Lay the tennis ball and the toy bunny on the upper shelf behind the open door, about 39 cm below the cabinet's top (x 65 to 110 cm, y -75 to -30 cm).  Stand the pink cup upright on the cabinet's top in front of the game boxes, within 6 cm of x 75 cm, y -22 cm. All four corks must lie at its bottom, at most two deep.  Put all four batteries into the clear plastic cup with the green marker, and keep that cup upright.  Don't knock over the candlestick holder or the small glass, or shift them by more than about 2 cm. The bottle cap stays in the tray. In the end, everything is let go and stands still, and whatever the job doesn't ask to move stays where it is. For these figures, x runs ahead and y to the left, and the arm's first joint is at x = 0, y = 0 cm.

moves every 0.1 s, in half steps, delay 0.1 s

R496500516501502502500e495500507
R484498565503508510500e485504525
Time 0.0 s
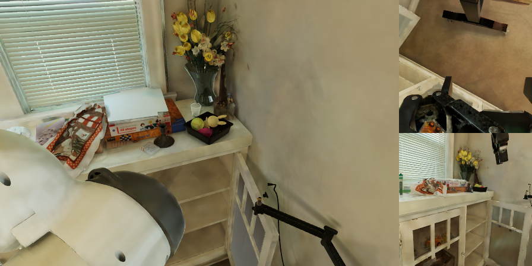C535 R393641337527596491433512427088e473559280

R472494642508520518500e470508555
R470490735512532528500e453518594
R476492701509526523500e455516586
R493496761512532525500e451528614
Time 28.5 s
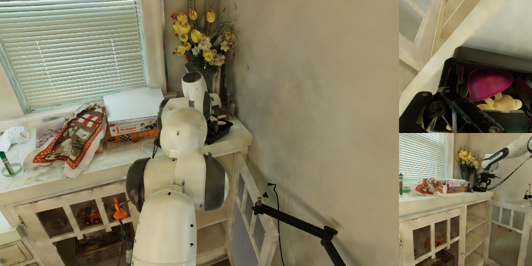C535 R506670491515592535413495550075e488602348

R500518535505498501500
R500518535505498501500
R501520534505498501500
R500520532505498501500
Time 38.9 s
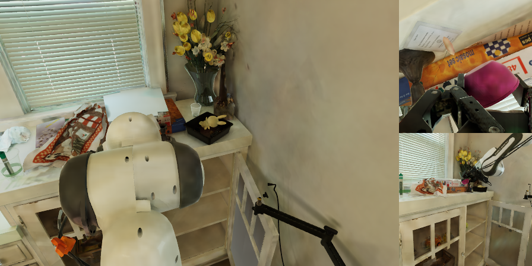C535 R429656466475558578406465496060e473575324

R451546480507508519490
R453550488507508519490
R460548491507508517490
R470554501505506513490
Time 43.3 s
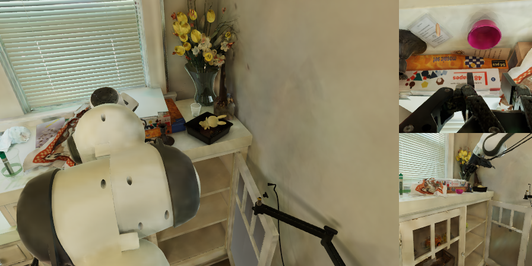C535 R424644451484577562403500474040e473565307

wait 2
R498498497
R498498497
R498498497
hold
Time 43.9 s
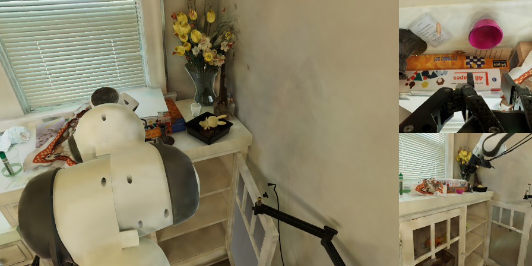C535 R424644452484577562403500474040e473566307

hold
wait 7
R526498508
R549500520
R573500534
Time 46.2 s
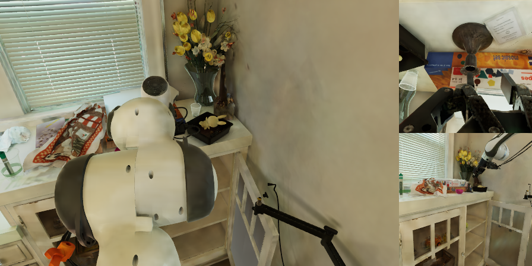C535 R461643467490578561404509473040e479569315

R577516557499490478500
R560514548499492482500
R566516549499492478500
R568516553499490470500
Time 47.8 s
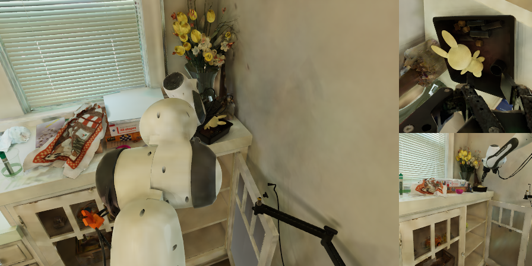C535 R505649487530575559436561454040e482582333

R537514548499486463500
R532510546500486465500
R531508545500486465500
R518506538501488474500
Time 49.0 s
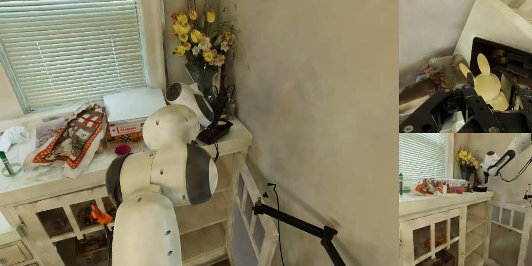C535 R520651494547565560462576447040e481591341

R493504527503492489500
R489502525505492493500
R485502522503492494500
R485502522504492495500
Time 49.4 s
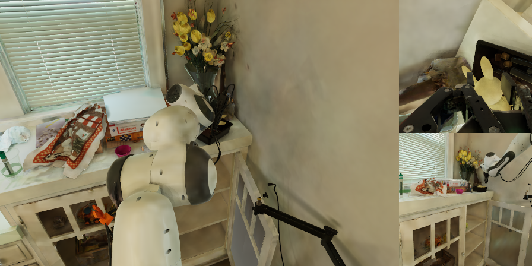C535 R521652495548564560464577447040e481592342

R486502520504492495500
R488504519502494496500
R493504511
R497502506
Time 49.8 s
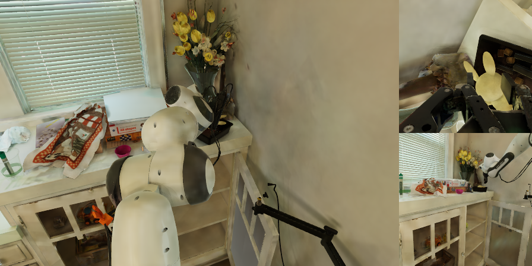C535 R519652497548562562467578447040e480593343

hold
hold
hold
hold
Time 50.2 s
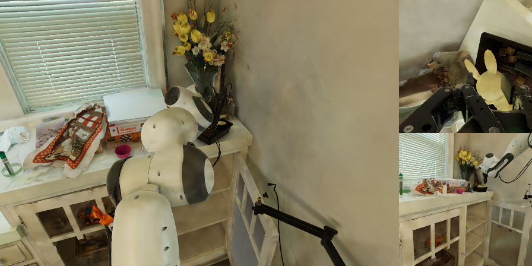C535 R519652498548561563468579447040e480594343

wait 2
R506514506495500496491
R511528515489500490491
R518540522487500486494
R522548529485502483500
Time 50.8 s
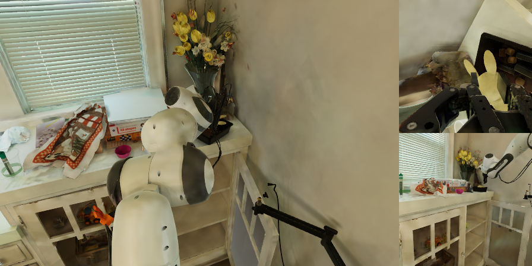C535 R519654499549562562471578445030e480597345

R524546533486502485500
R524542533486502485500
R525536532488502488500
R524530530492504491500
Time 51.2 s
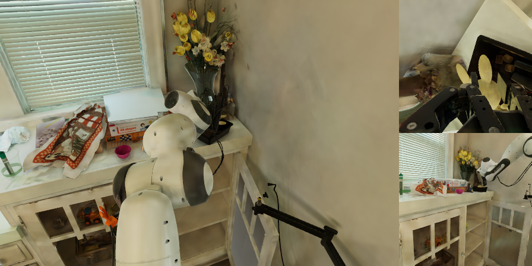C535 R522661502553562558478576439030e480604349

R525528527494504494500
R524526525
R523524524
R524522521
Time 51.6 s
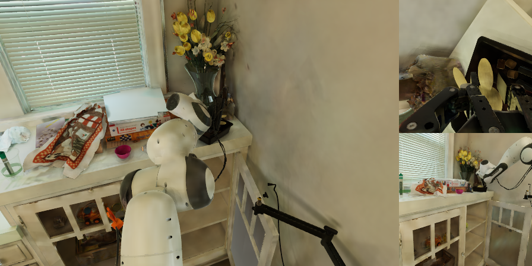C535 R525665506555561557480576438030e482611352

R518514515
R517512513
R516512512
R515512510
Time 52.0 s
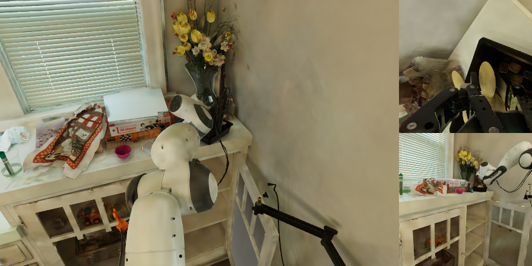C535 R526667508555561557480576438030e484617354

R515512510
R515514510
R514512508
R513508506
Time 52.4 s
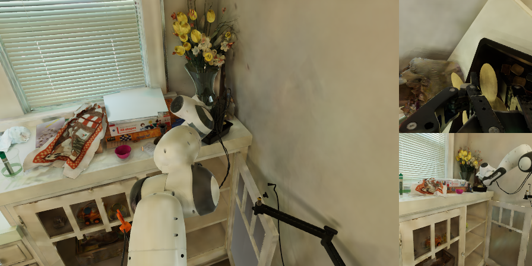C535 R528669509555561557480576438030e485620355

R511506503
R509502499
R508502498
R508500498
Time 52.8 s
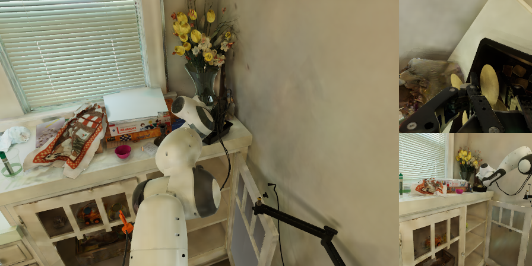C535 R528669510555561557480576438030e486622356

R507502496
R506502499
R504502500
hold
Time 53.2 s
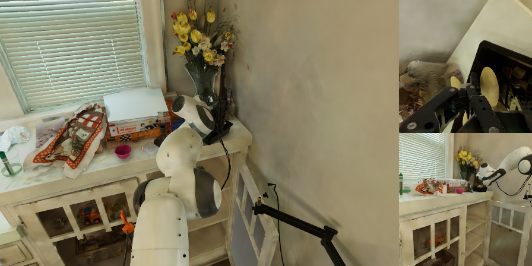C535 R529669510556562556479575438030e486623356

hold
hold
hold
hold
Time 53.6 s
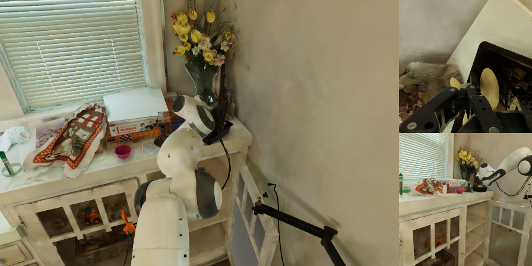C535 R529670510556562556479575438030e487624356

hold
hold
R499500498500500500469
R499500498500500500469
R499500498500500500473
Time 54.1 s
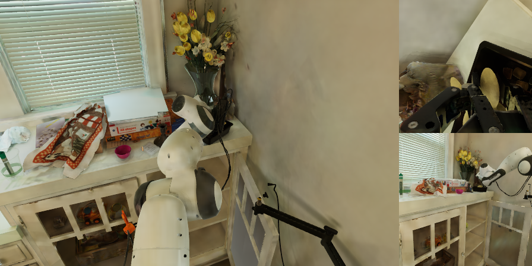C535 R529670510556562556479575438018e487624356

R499500498500500500483
R499500498500500500492
hold
hold
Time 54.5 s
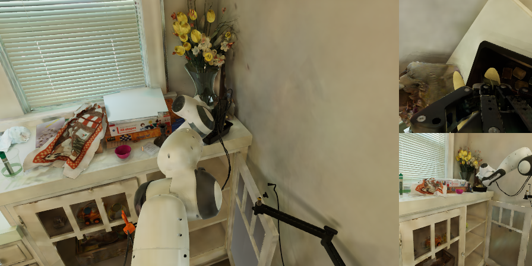C535 R529670510556562556479575438004e486623356

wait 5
R498480497
R494458494
R493436492
R493420488
R498408476
R499402466
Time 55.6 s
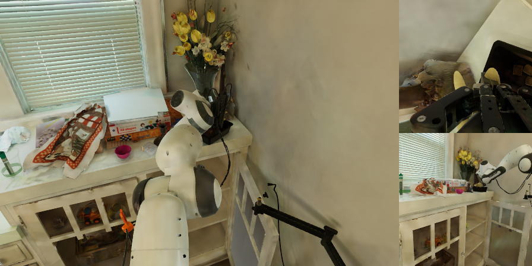C535 R528660510556560557480577439004e486618354

R504396451
R507390440494502501496
R506424448494502501496
R502458460494500501496
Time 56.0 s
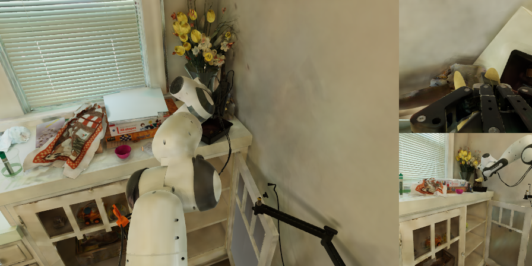C535 R529643506556560557479577440004e485608351

R500490472494500501496
R499506482
R498508489
R499502494
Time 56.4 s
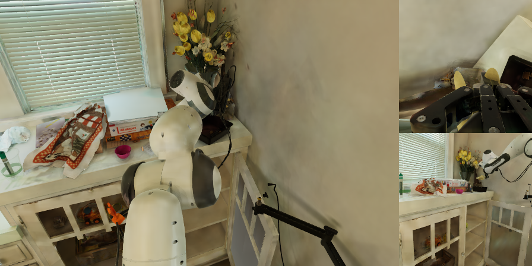C535 R529643503555562556478576438004e484603348

R500494496
R501490497
R502492496
R503496498
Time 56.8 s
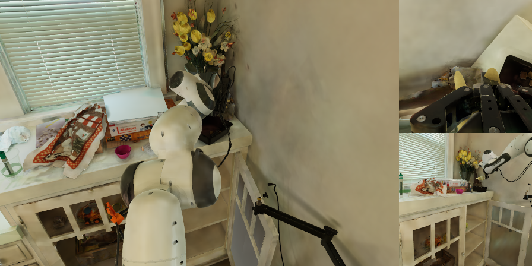C535 R529642502555562556479576438004e484602348

hold
hold
hold
hold
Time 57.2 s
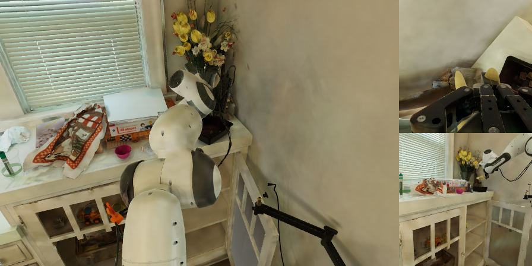C535 R529642502555562556479575438004e484601348

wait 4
R493502476498494501496
R486504453495490503496
R479506424493484504496
R472504405491480508496
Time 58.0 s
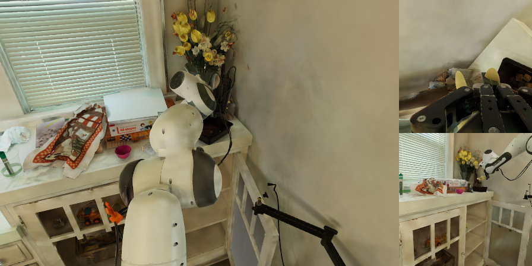C535 R529643499554563556480574436004e484597345

R471504406492482510496
R467506396492480510496
R466508390492480510496
R466512383493478511496
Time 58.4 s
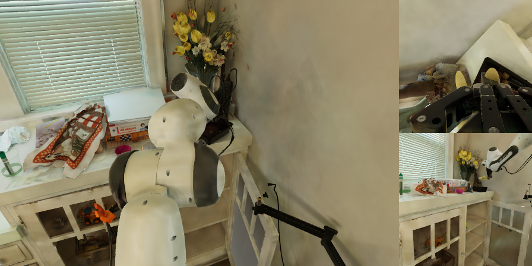C535 R526643488548567557484570431004e484585335

R474510408494484510496
R476514407494484510496
R478520406494482510496
R476526400494480510496
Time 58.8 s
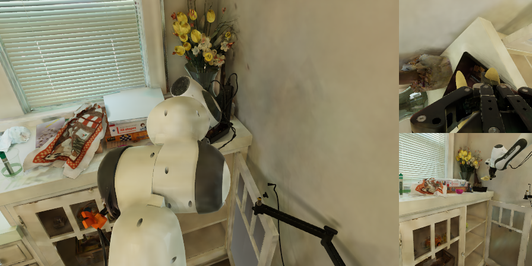C535 R522645475541571557488566426004e485576325

R482522418496484509496
R481532421497486511496
R481544423497486511496
R480558422497486511496
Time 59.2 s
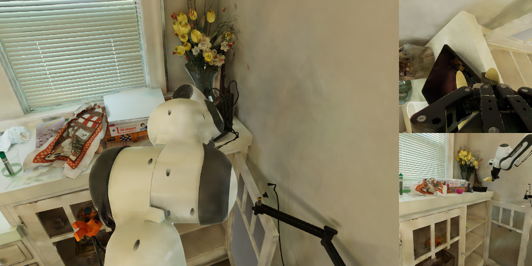C535 R519650465535574557493563423004e486570318

R485546439499490510496
R490556450501492509496
R491564461502494508496
R493578465502494508496
